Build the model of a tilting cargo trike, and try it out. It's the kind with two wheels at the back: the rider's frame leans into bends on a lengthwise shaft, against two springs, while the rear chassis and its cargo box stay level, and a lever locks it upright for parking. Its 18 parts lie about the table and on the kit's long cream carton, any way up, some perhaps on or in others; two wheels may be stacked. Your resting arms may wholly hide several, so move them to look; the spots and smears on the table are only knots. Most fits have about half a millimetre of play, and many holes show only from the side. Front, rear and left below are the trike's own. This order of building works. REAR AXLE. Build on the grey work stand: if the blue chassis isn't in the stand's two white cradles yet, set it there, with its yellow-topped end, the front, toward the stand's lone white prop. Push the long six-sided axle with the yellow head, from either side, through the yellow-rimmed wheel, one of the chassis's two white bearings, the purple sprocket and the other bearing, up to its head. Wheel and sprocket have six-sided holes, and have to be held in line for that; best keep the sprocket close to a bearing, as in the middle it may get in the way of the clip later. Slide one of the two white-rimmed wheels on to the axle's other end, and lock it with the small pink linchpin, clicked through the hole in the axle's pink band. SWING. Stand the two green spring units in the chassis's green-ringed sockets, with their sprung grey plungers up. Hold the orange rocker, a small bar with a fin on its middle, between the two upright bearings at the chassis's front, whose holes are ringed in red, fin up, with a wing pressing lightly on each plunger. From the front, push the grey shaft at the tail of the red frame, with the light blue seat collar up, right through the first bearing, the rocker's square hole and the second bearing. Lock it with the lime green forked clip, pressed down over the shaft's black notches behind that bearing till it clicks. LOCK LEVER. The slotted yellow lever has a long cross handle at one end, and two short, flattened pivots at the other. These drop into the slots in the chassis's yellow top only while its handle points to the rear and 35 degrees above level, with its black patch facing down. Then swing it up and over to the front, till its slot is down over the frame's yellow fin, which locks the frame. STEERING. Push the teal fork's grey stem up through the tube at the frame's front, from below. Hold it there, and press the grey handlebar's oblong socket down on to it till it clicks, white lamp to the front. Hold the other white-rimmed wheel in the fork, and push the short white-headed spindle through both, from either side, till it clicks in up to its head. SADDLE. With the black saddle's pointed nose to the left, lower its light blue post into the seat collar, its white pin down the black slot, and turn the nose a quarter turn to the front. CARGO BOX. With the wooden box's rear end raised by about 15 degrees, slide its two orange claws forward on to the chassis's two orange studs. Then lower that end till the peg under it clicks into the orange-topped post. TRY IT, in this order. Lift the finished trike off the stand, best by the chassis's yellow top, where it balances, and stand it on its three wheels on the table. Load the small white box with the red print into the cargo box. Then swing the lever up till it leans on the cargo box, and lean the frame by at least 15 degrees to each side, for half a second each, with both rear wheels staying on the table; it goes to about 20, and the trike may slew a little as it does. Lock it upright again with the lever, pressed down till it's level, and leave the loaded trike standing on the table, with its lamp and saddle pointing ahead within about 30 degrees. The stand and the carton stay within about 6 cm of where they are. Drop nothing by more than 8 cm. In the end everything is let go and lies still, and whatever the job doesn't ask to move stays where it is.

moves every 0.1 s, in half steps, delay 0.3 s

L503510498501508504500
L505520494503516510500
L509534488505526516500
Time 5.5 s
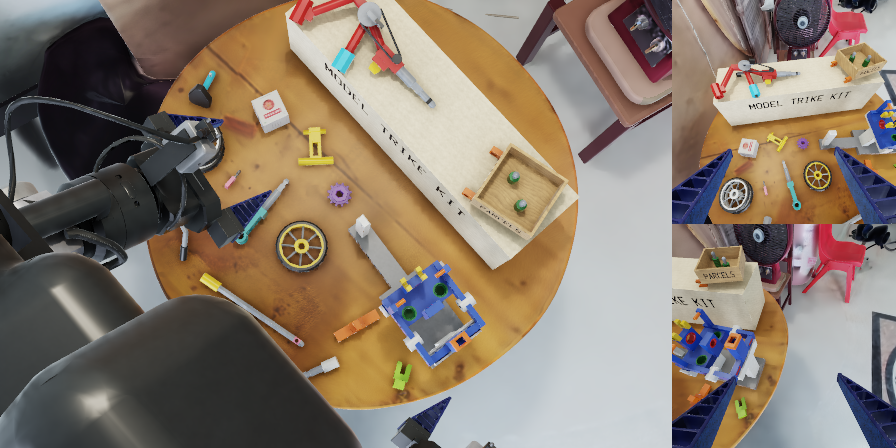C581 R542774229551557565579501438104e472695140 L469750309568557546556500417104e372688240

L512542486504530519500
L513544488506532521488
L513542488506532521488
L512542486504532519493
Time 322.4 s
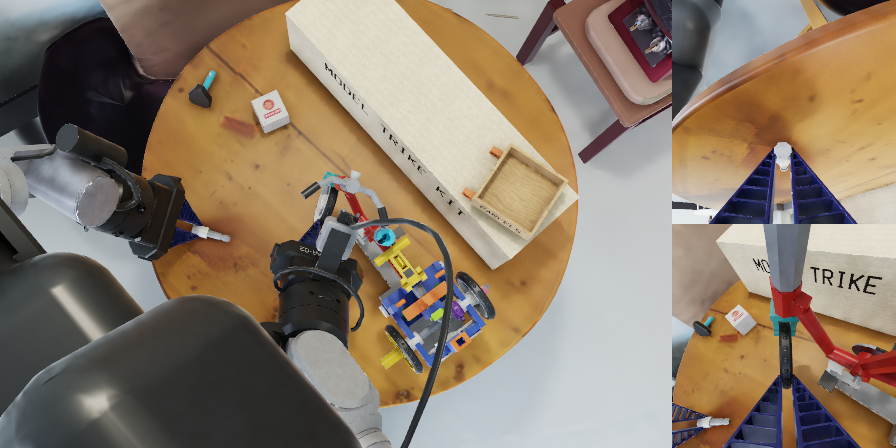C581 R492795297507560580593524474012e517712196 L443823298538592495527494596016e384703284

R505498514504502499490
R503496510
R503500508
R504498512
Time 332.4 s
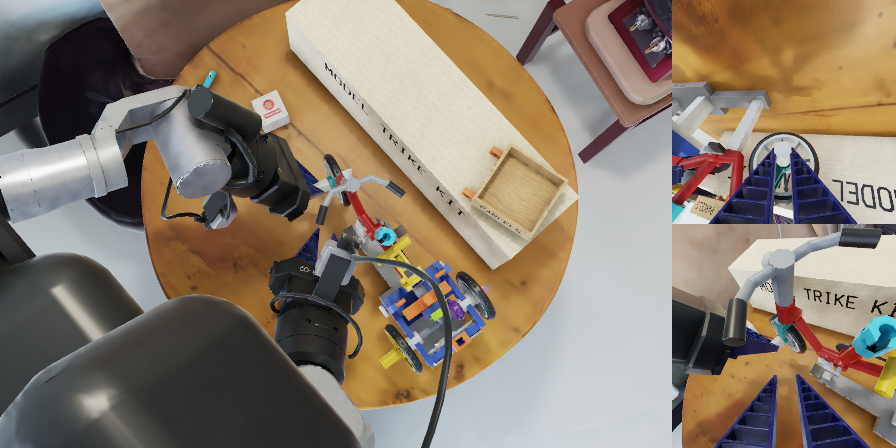C581 R493786291510554584593525473021e520713186 L490798308548588499455525586016e399711284

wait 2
L498498501500500500514
L498498501500500500510
L498500501500500500507
L495504504
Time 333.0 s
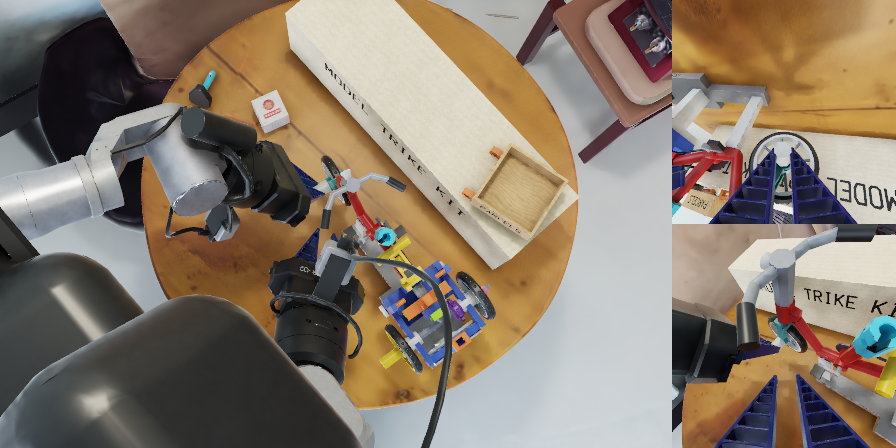C581 R493786291510554584593525473021e520713186 L490798307549587501453526585017e398712280

L495502504
L497502502
L493492500
L487482500
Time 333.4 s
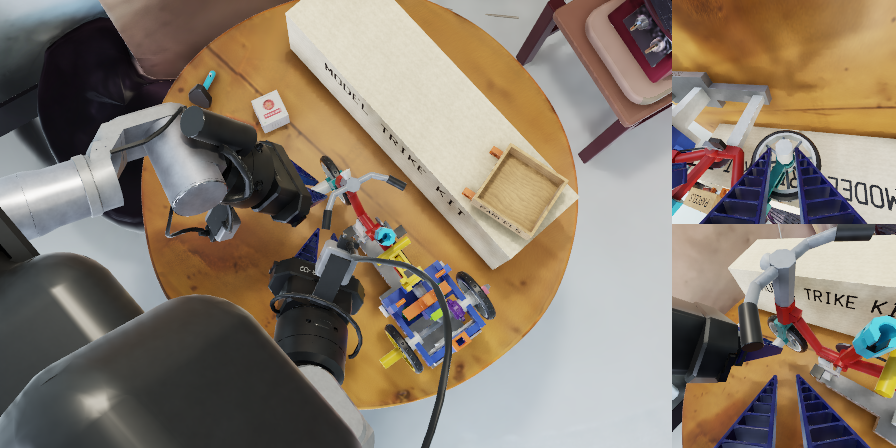C581 R493786291510554584593525473021e520713186 L490798308549587501453526585025e398712280

L480466500
L474454499
L483468500
L494488499
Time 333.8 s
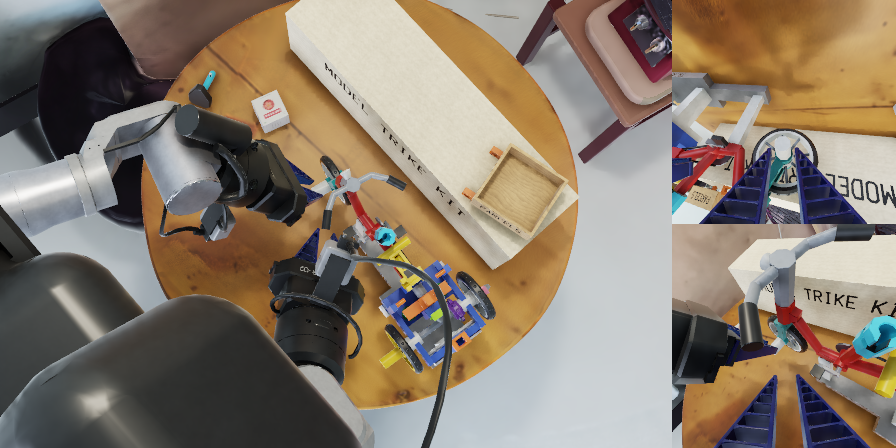C581 R493786291510554584593525473021e520713186 L487794307549587501453526585025e395710279

hold
hold
hold
R514490479 L480510517504492502500
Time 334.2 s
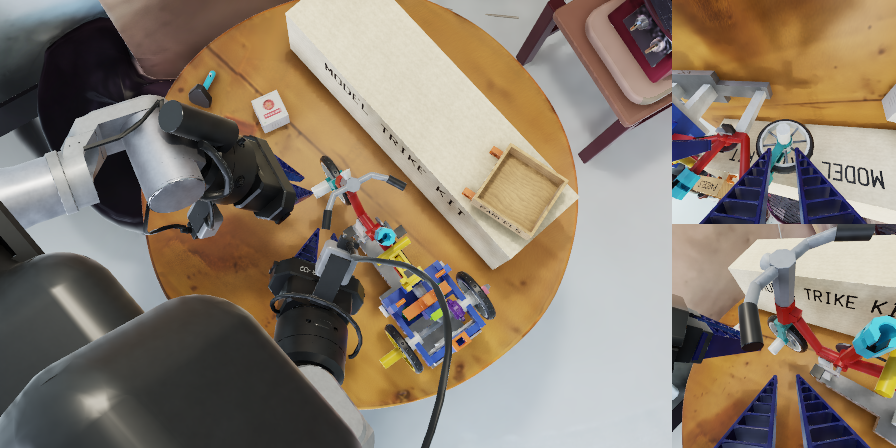C581 R493786291510554584593525473021e521712185 L485791307549587501453526585025e391709279

R529478458 L461520532506482505500
R539476446 L450526537506476505524
R536474445 L449526539508476504524
R538476444 L446526541508476504514
R523484468e511486459 L468516521504484502500
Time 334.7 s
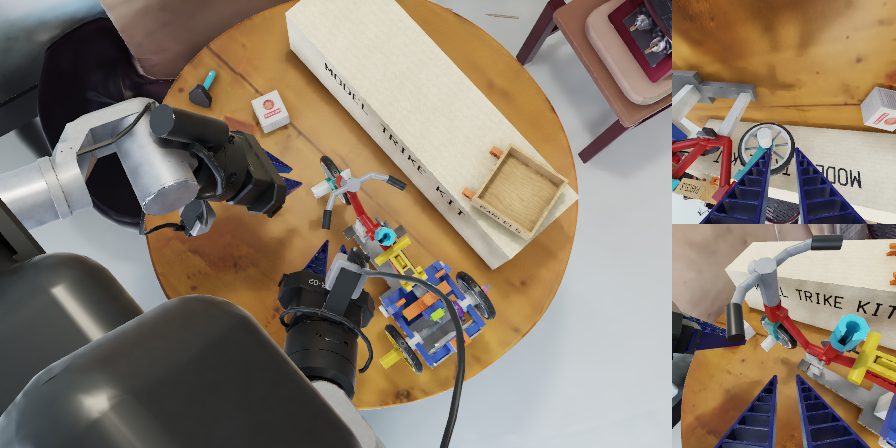C581 R498783285510554584593525473021e525710179 L479793313547588509444521580035e390709275

R524488469e509486458 L468516524502484503500
R536486455 L460522533505480504500
R549486443 L446528541509476506500
R527488470 L468518521504484502500
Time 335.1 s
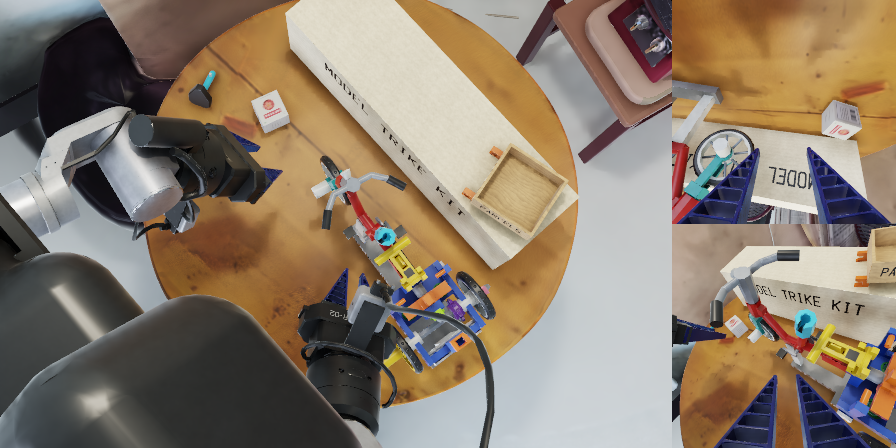C581 R503779276509554584593525474021e530706169 L471797319543588519433517573049e389709270

R530492470 L468518521504484502500
R537488457 L458522534507480502500
R552492443 L446528538506476505500e507504492
R529492468 L465516524504484505500e500500503
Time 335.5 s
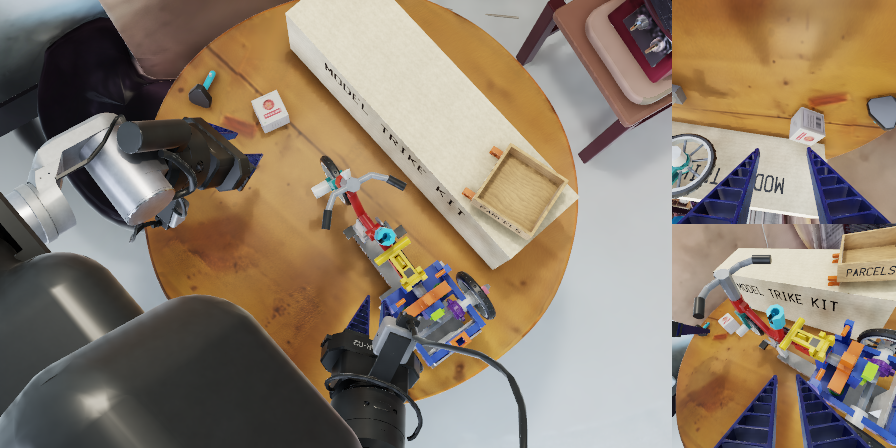C581 R510777268509554583593525473021e534701162 L464801325538588528425512565049e390709266

R530492467e498478464 L471516522505486504500
R539488456e495470451 L461522534507482502500
R554494442 L449528539506476505500
R530494467 L469516526505484504500
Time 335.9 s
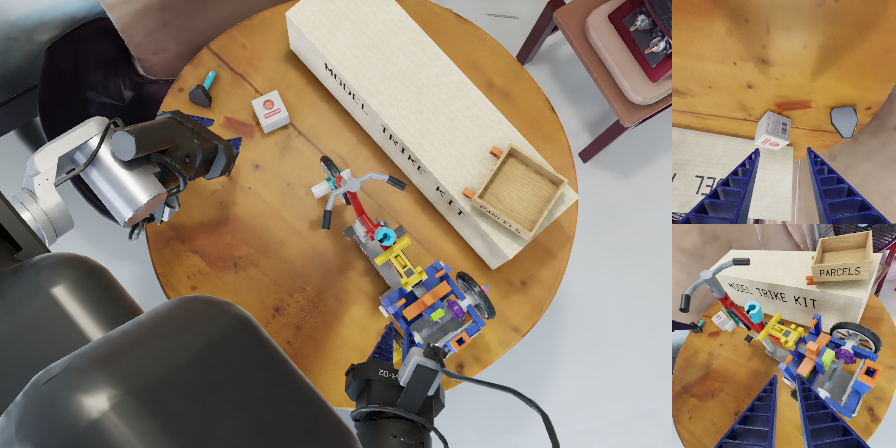C581 R517775259509554584593525474021e536694153 L454805333530588538416506553049e392710263

R530494467 L478520524503486500500e510504513
R539488456 L468530537505482504500e517508522
R549494445 L464536539506484505500
R532496466 L480524523504490502500
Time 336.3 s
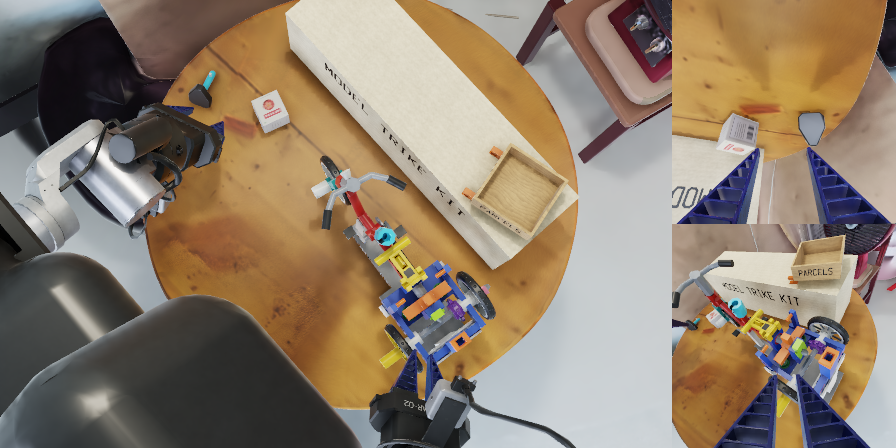C581 R524774250509554584593525473021e535689145 L447809338523587544409503542049e395712262

R528498471 L492510509
R527496472
R527500470 L503502498e491496512
R522500476 Le488496514
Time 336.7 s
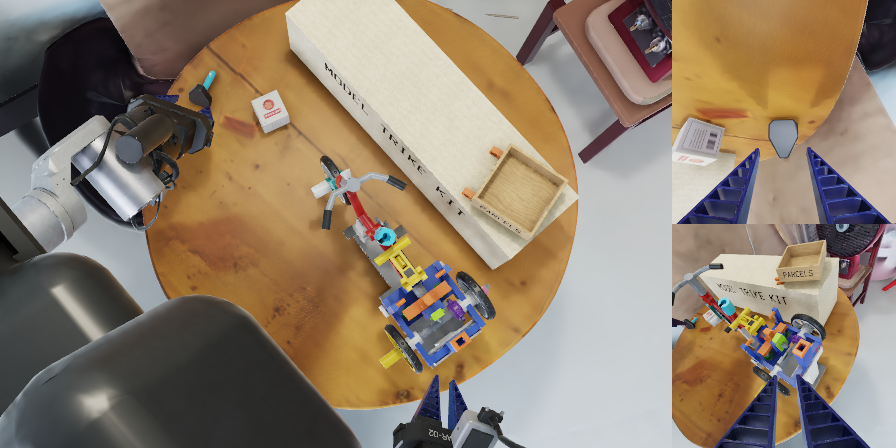C581 R531772242509554584593526474021e534683138 L441814345517586549406499534049e398713265

R520500480
R517500482
R514500485
R512500489
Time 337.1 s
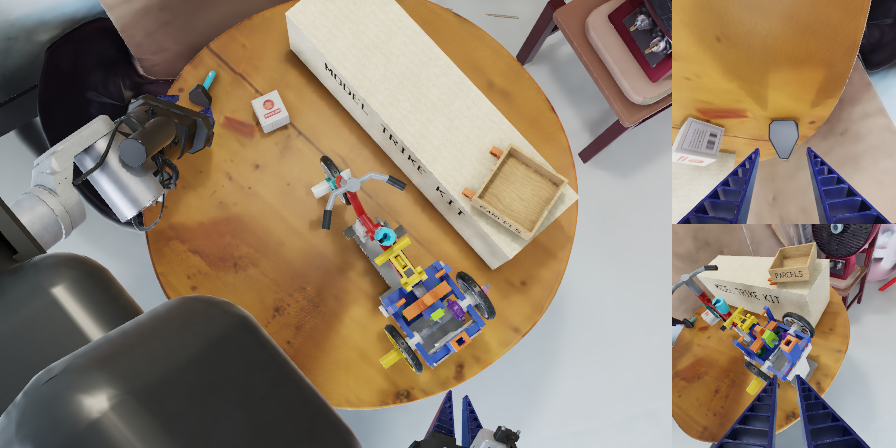C581 R535772237509554584593525473021e533680135 L442814345517585549406499534049e398713267

R510500490 Le489494516
R511500492 Le489494516
R512502489
R510500493
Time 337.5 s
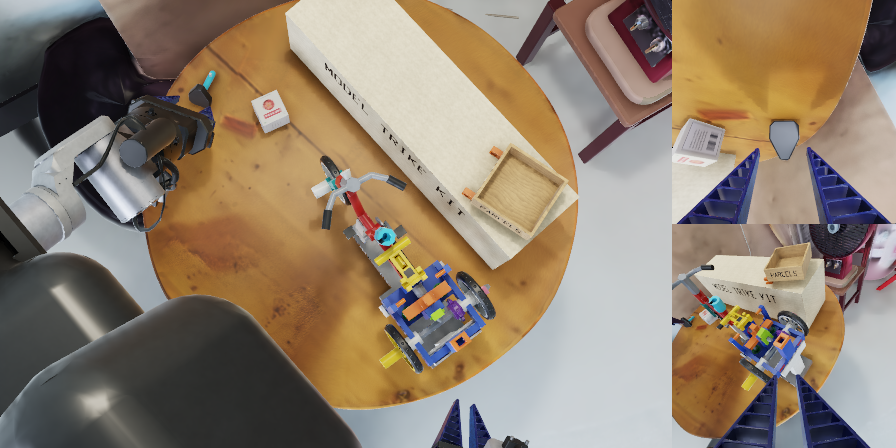C581 R536771235509554584593525473021e534679135 L442814345517585549406500533049e397713267

R506500495
R504500499
hold
hold
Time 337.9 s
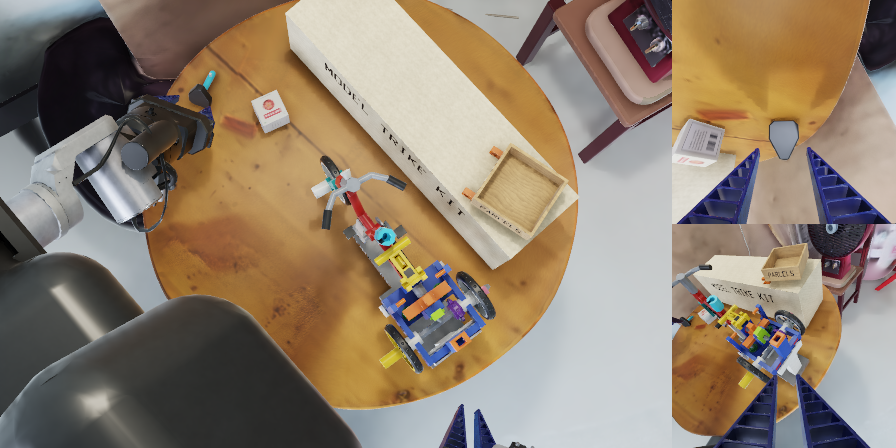C581 R538771234510554584593525473021e535677135 L442814345517585549406500534049e396713268

hold
hold
hold
hold
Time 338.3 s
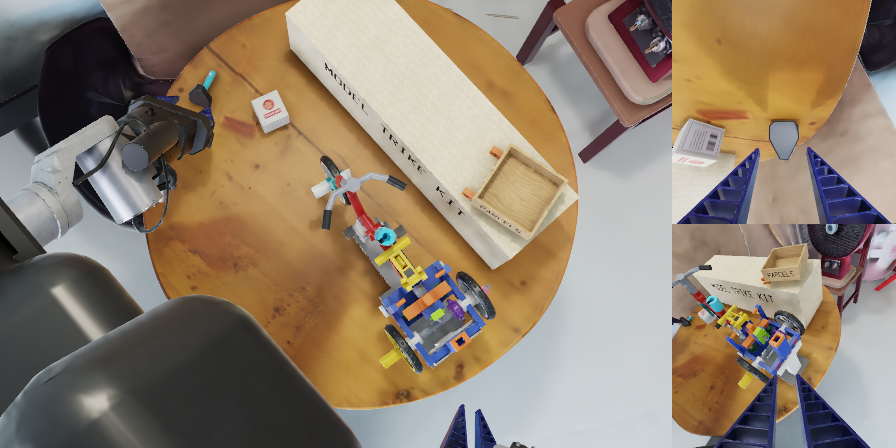C581 R538771234510554584593525473021e535677135 L442814345517585549406500534049e397713269

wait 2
L503514510497500500496
L506524518
L507524520
L505520514497502500500
L503516510
L502510509
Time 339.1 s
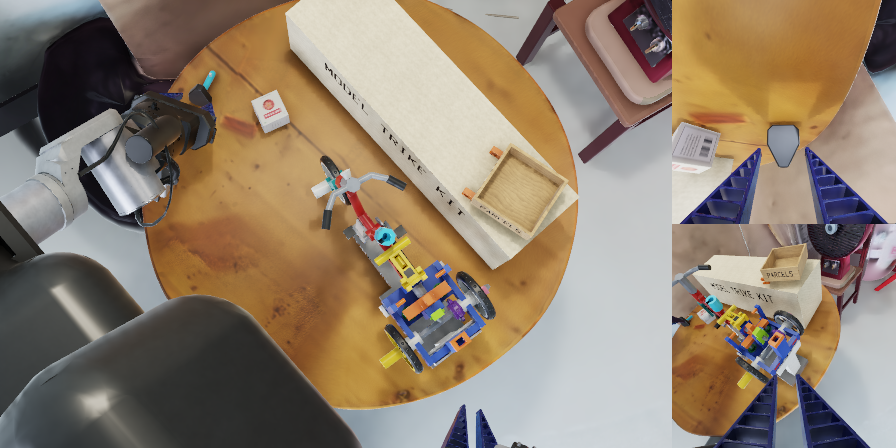C581 R538771234510554584593525473021e535677135 L443818347517586548406500534046e399713273

L502510503
L505510504
L505510504
L505510504
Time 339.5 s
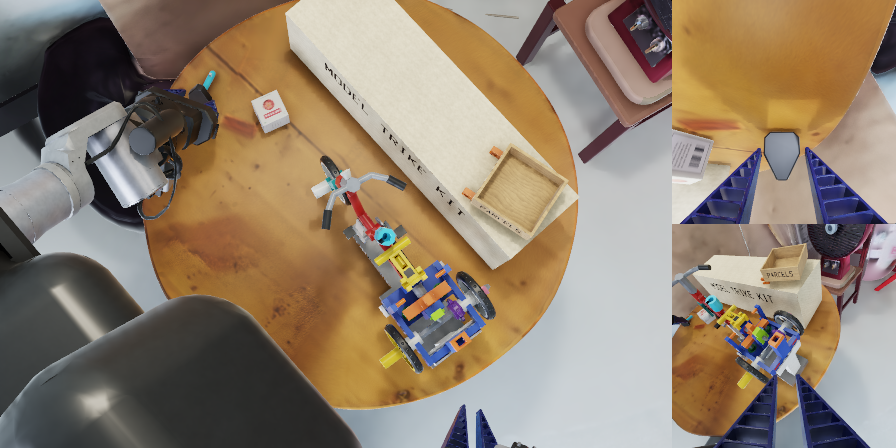C581 R538771234510554584593525473021e535677135 L443820349518587547406500535046e401713276

L502506503
L504504502
L504504502
L503504500500498500460
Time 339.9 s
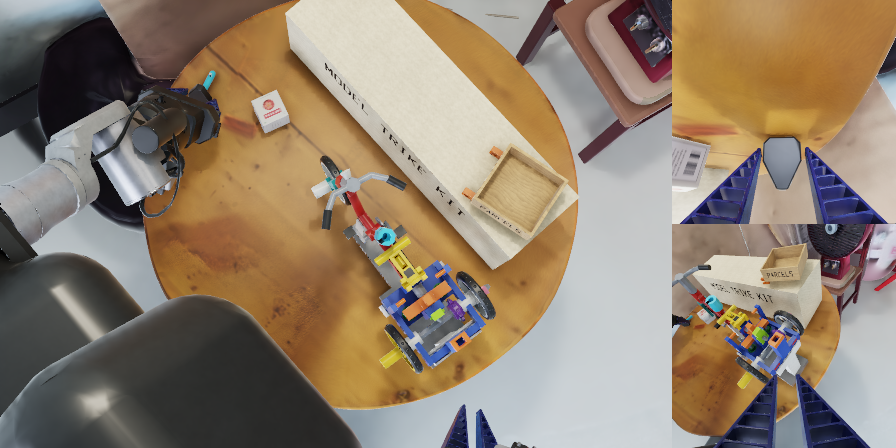C581 R538771234510554584593525473021e535677135 L443822350518587547406500535046e403714278

L502502499500498500460
L502500499499500498465
L500500497499500498465
L500500497500500500465
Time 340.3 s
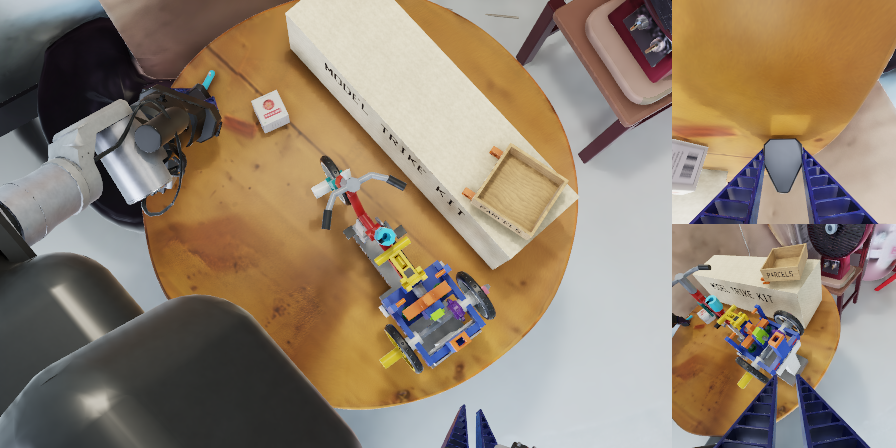C581 R538771234510554584593525473021e535677135 L443823351517586547406500535036e404714278

hold
hold
hold
hold
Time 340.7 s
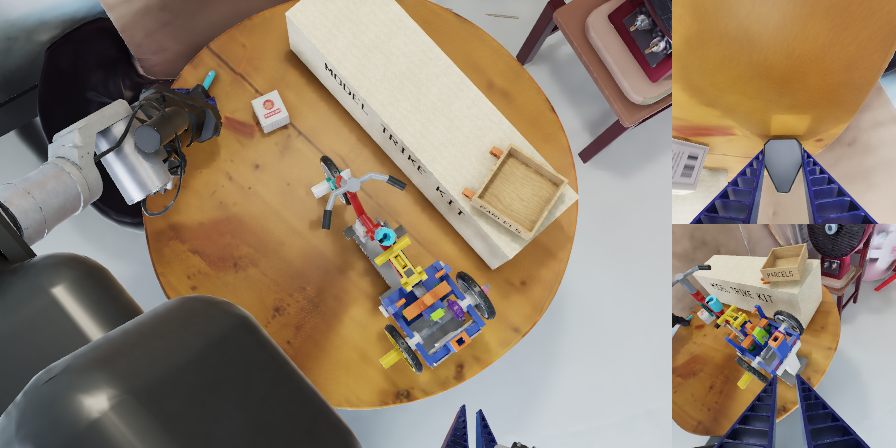C581 R538771234510554584593525473021e535677135 L444823351517587547406500535036e404714278

R498494507496500508500 L503472498501504502490
R495488516492500516500 L506446495502506503490
R494478529491498522500 L520434487505518506490
R491474534489496526500 L532436476507528512490
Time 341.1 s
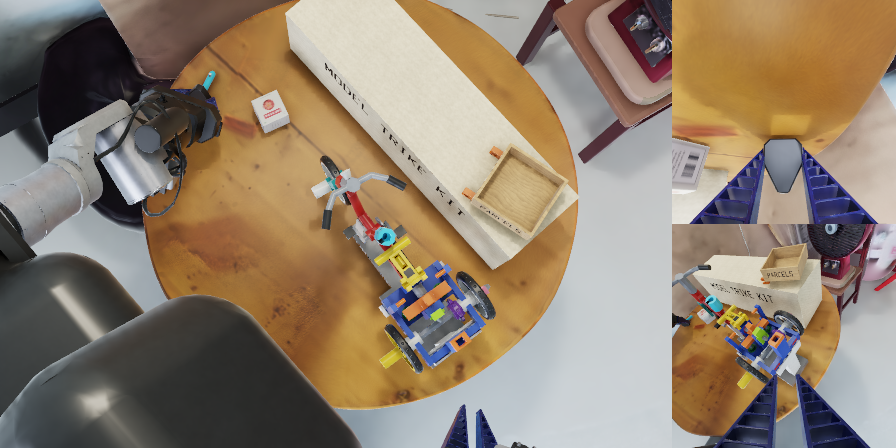C581 R538772234508556582593526473021e537676136 L443821350517587547406500535036e402713277

R492480526492496516500 L529454478506522511490
R489480526492496519500 L530456477506522511490
R486480528486498528500 L532450473508530514490
R496480525492496516500 L526464481506522508490
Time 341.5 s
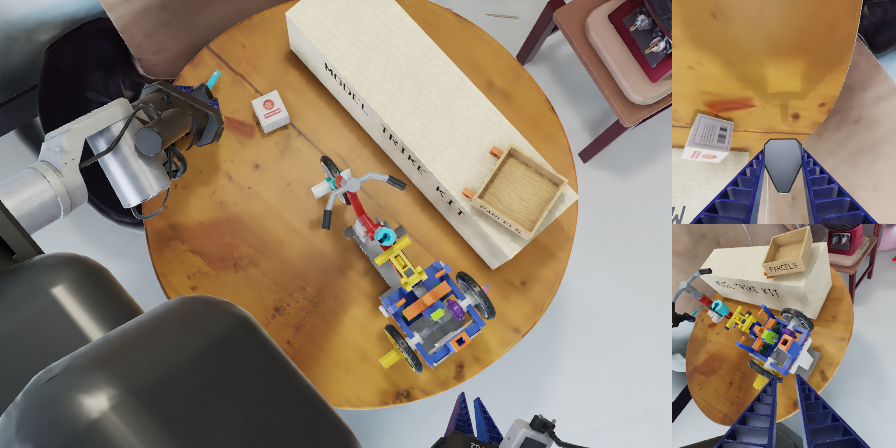C581 R537768238499562579588537471021e545671141 L447810347517587547412493546036e395711274

R491482524490494517500 L524464479506520511490
R486482525485498526500 L528454474508528517490
R500482523491498514500 L528466481506522508490
R496484521490496517500 L526466481506522508490
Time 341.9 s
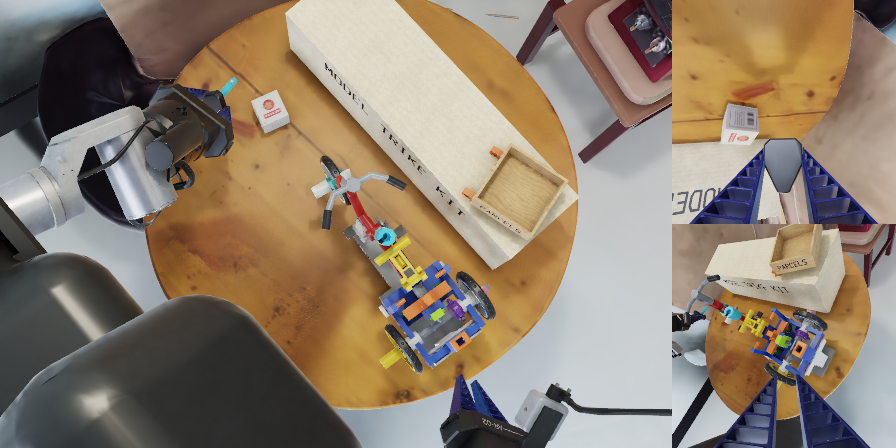C581 R535765243488567573582549469021e555664151 L452802342518586548421483560036e391710273

R488482527486496528500 L530454473509528516490
R499484526494498515500 L527464480506520508490
R498486521492498516500 L527466480506520508490
R490482523485498526500 L528454474509528516490
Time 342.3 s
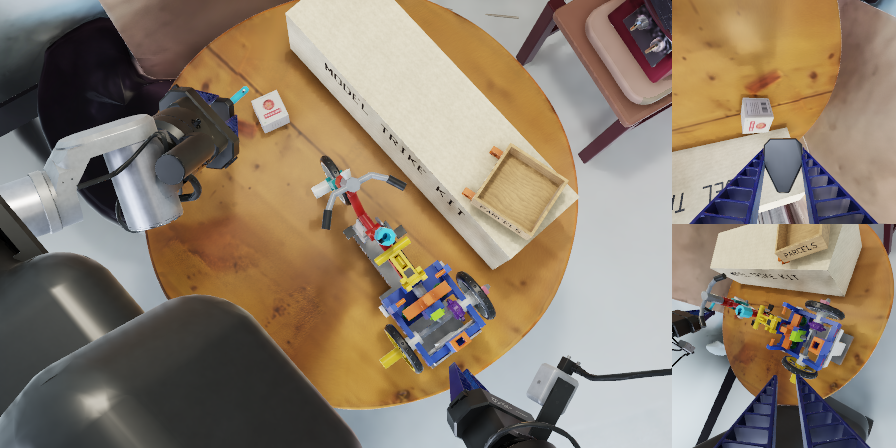C581 R533761248475570567573559465021e561658161 L457795337518586548435473571036e388708274

R501484524492498516500 L527466480504520509490
R498486521490498517500 L528464484506520508490
R489482526485498526500 L532454476509530516490
R496484525492498516500 L530464480506522508490
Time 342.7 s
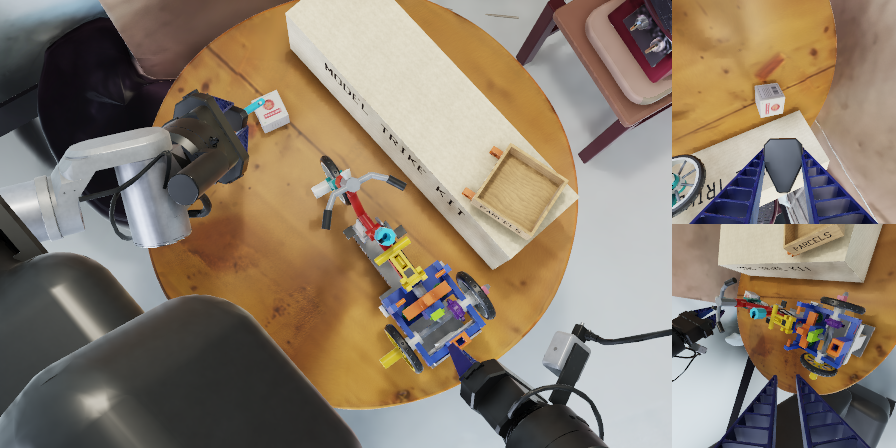C581 R533757253463570561564567462021e564654171 L463786331519585549451465580036e387707276

R498488521492498516500 L528462481506520508490
R490480527486498528500 L531454474509528516490
R496484525490498517500e500520523 L531464482508520507490
R501486524492498516500e497524520 L528464481507520510490
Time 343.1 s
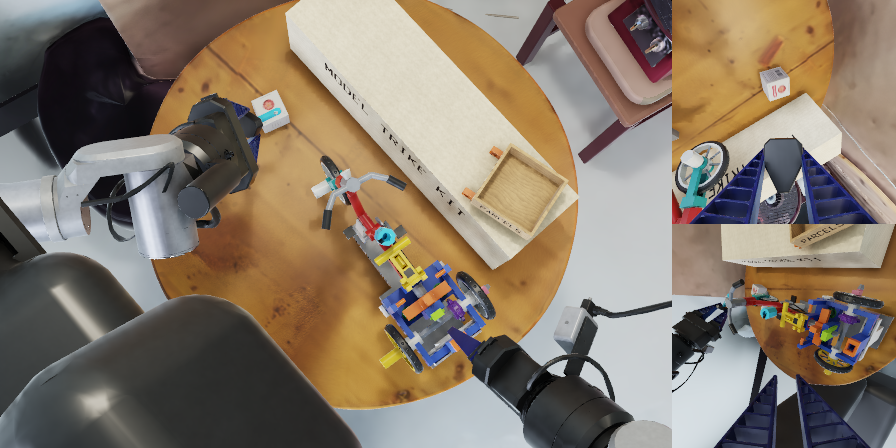C581 R530754257451569554553572456021e565655178 L467779327519585550469457585036e388707279

R490480527488500527500 L531454474509528516490
R498486527492500516500 L531462482508520507490
R499486526492498516500 L527464482507520510490
R492478529486498528500 L530454473509528516490
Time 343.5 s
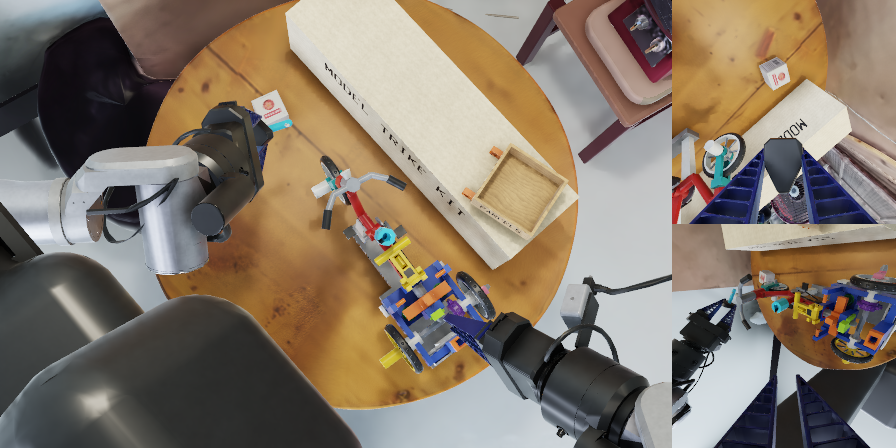C581 R529751261441565548543576451021e565658184 L472772322519584551486451586036e390708282

R496484525493500518500 L530462480508520507490
R504496512 L528464481506520508490
L532454473509528516490
L532462479508520507490
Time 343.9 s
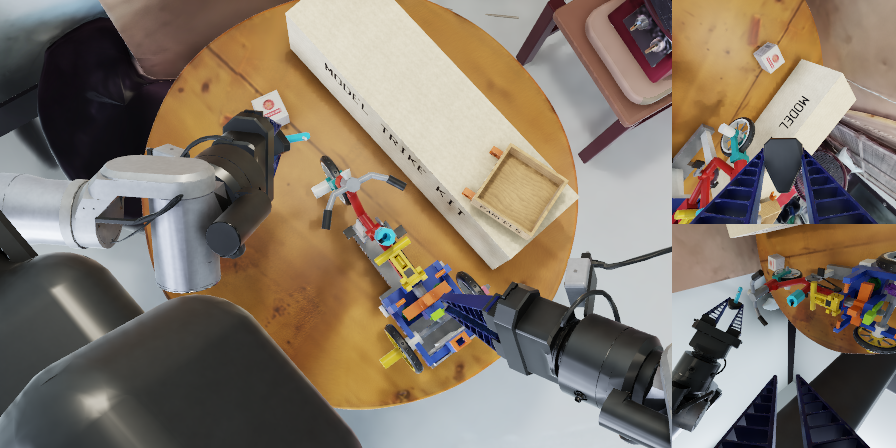C581 R528747266430558542531578445021e564662193 L478764317521583552505446584036e396709286

L530464477506520508490
L532454473509528516490
L530464480508520507490e534514489
L527472482506520508490e530514483
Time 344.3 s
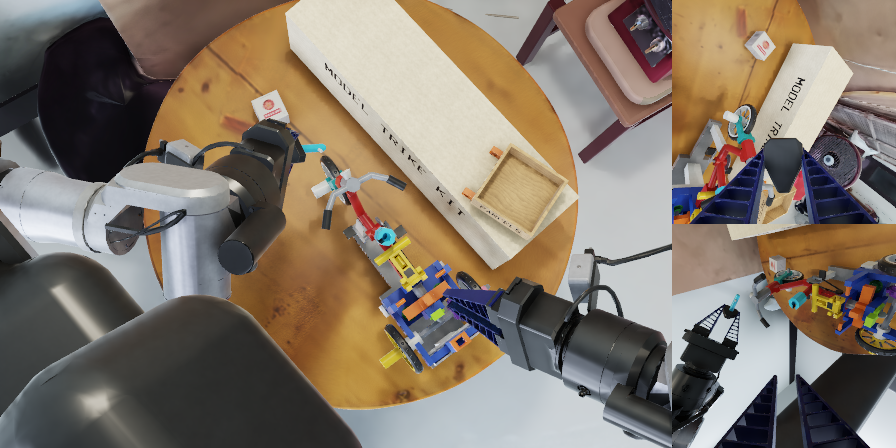C581 R528747266430558543531578445021e563663194 L482757313521582553524443579036e402711289

L526470475509526516490
L538466474511532514490
L534472475512534516490
Re500508493 L527482480512530516490e526522428
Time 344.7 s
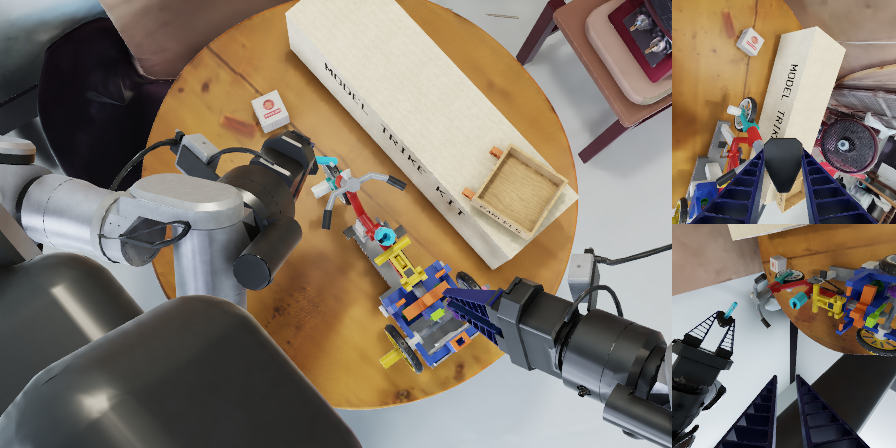C581 R528747266430558543531578446021e563663194 L487751309523581553541442571036e409713287

Re500508493 L522492479510528517490
L522498483510530517490
L522500483510530517490
L521502484512530519490e519502488
